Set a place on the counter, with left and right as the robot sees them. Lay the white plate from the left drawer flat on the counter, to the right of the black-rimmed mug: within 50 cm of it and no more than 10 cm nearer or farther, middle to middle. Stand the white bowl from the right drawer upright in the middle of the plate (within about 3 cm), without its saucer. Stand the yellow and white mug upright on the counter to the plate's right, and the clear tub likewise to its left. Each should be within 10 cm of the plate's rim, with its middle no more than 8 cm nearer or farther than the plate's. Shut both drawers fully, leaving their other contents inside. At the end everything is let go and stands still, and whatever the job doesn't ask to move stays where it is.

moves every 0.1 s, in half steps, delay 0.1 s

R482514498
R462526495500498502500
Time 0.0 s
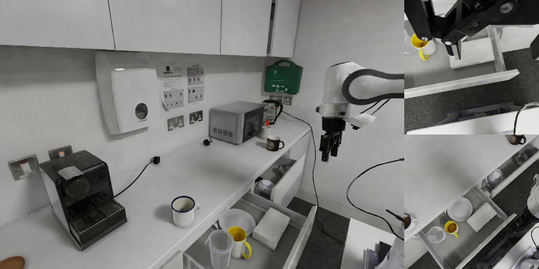C521 R623591418504599487423495436087e699527336

R438544494502498502492
R421556489501498504492
R415562487502498502494
R433548489
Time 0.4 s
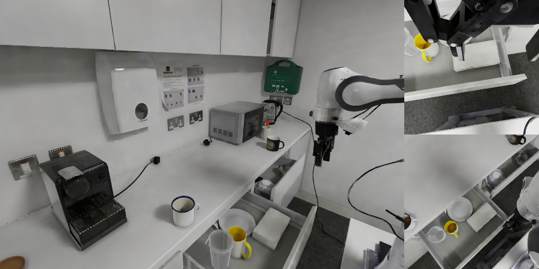C521 R615596418503599489425495434079e696525339

R433548489499500504495
R429548489499500506495
R421554487
R437544488
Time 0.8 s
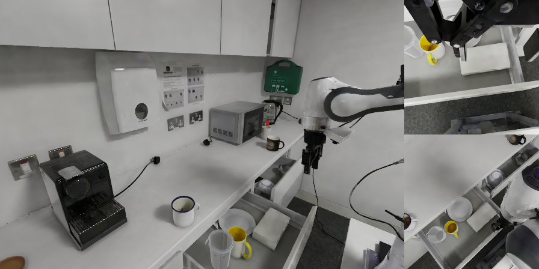C521 R606603416503599489426495433074e692523343

R433546489499500504495
R429548489501500504495
R419554487501498504500
R435544487
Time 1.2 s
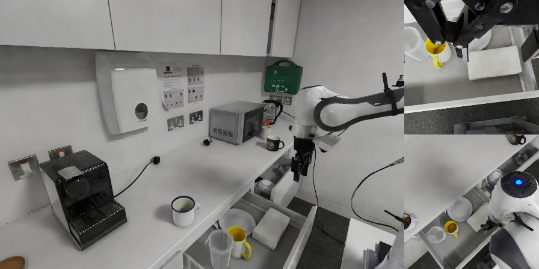C521 R596610415502599490427494431069e687520348

R433546487499500504495
R429548490499500504495
R419550489
R433540491
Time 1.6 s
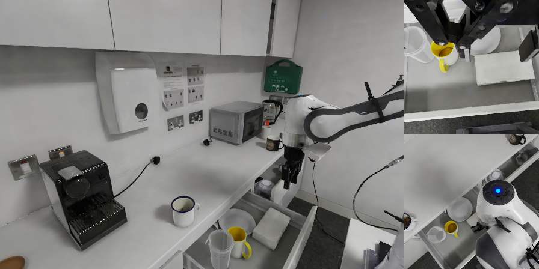C521 R587618414501600491429494430064e681518353

R427540490499500504494
R420542491499500506494
R411546490
R427536490
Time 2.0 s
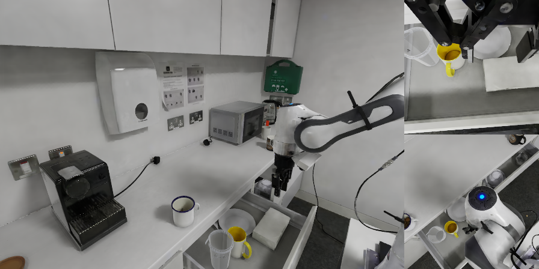C521 R578625413500600492430494429058e673517358

R424540492497500504495
R418542493499500504495
R410548492
R426538492499500504500
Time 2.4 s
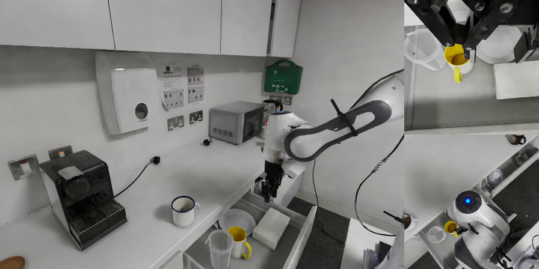C521 R569631412499600492431494428053e665517363

R424542492499500504495
R420544495499500504495
R412548494499498504500
R428540496
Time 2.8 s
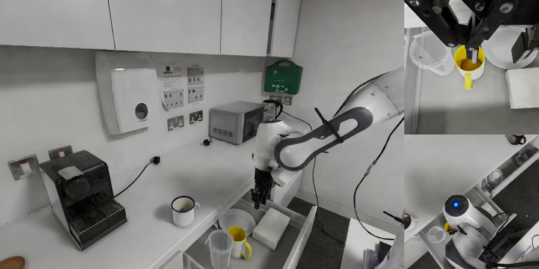C521 R559638410497600492432492427048e656519368

R426544496502498502495
R422546498504500503495
R417548499
R430540499504498501500
